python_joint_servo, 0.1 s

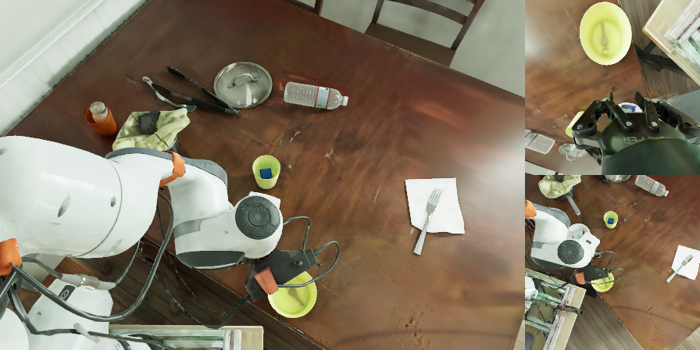R joints 71 7 -118 -160 36 155 -112, 283 240 120, -6 11 -99, -85 -53 -1, 51. Camera 317 -4 1011, -1 45 -89, 100 1 -1
arm.servo_j([1.234, 0.127, -2.058, -2.800, 0.634, 2.699, -1.949])
arm.gripper.move(0.051)

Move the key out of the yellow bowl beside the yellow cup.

arm.servo_j([1.046, -0.082, -2.120, -2.718, 0.058, 2.753, -1.744])
arm.gripper.move(0.044)
